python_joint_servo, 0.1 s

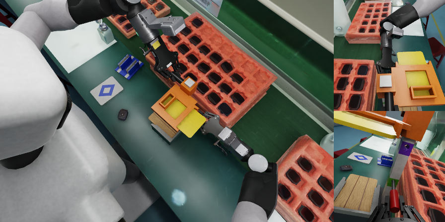R joints 47 53 -79 -69 56 -42 65, 392 -101 154, -4 99 -16, 96 8 26, 18. L joints -57 51 48 -114 -37 54 -60, 375 29 303, 5 -70 -71, -100 -9 1, 18. Camera 142 -195 851, 23 26 -94, 75 -66 0
right.servo_j([0.829, 0.917, -1.374, -1.205, 0.986, -0.732, 1.127])
right.gripper.move(0.018)
left.servo_j([-0.994, 0.889, 0.837, -1.982, -0.642, 0.947, -1.040])
left.gripper.move(0.018)

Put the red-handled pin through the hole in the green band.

right.servo_j([0.831, 0.904, -1.379, -1.232, 0.957, -0.714, 1.085])
right.gripper.move(0.000)
left.gripper.move(0.000)
